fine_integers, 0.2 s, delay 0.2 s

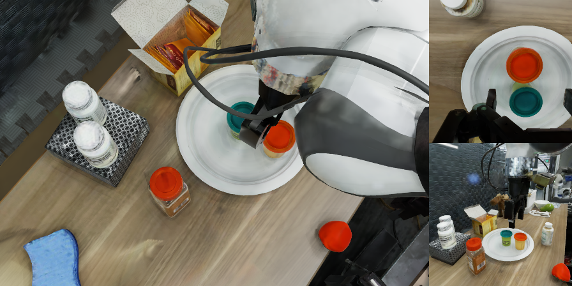R 489 118 111, 2 0 -100, -19 98 -1, 74. Camera 361 354 736, 23 -23 -95, -69 -72 0
48898,11823,11125,-2921,31054,-62,7378

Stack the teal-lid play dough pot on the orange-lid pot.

51768,12886,10170,-3857,31169,9,7389
